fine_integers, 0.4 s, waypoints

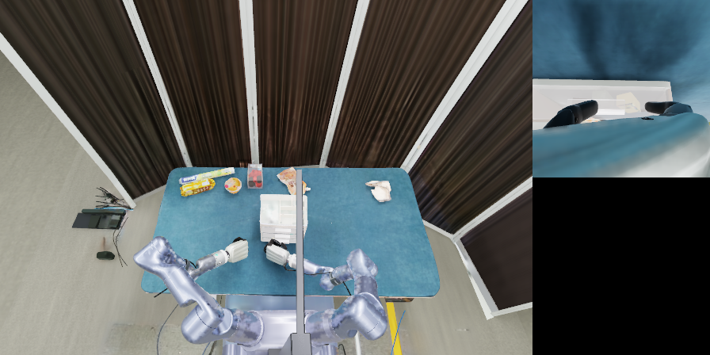R 385 14 52, 71 -2 -70, 3 100 0, 53, tips -4 89 122, -14 132 140, -22 85 85, -38 77 76, -54 79 68. L 344 203 108, 43 28 -86, 22 -95 -20, 49, tips -5 88 121, 8 128 143, 19 82 84, 31 76 70, 49 80 63. Camera -117 45 1411, 54 1 -84, 0 -100 -1
38451,1433,5169,277,23447,-170,5298,-406,8861,12206,-1436,13179,13965,-2231,8451,8528,-3775,7733,7620,-5431,7896,6792,34385,20302,10788,-27948,-2459,-6895,4946,-538,8777,12143,779,12812,14256,1857,8174,8374,3150,7601,6973,4894,8021,6287

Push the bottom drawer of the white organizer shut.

36177,1489,5934,300,23434,-173,5263,-391,8924,12118,-1438,13165,13964,-2229,8452,8522,-3775,7733,7620,-5428,7896,6784,34403,20287,10797,-27953,-2464,-6900,5540,-543,8831,12065,789,12731,14244,1857,8174,8373,3150,7601,6973,4894,8021,6287
